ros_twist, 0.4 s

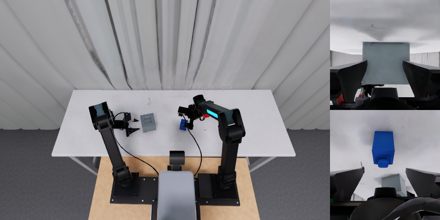R 376 -71 109, 12 48 -87, -97 23 -1, 83. L 371 245 42, 21 -89 -42, 97 23 -1, 60. Camera -185 43 1132, 53 1 -85, 2 -100 0

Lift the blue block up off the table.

right_twist: {linear: {x: 0.000, y: -0.001, z: -0.006}, angular: {x: -0.02, y: 0.03, z: -0.04}}
right_gripper: {position: 0.084}
left_twist: {linear: {x: -0.002, y: 0.000, z: 0.000}, angular: {x: 0.00, y: 0.00, z: 0.00}}
left_gripper: {position: 0.060}
